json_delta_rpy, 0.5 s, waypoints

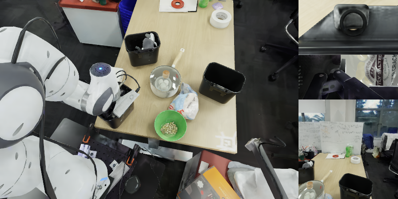R 320 38 61, -1 1 -100, -97 23 1, 84. Camera 74 -262 885, 40 19 -90, 41 -91 -1

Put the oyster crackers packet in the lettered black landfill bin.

{"arm": {"position": {"x": 2.4, "y": -0.4, "z": -16.2}, "rotation": {"roll": -0.4, "pitch": -0.7, "yaw": 0.0}}}
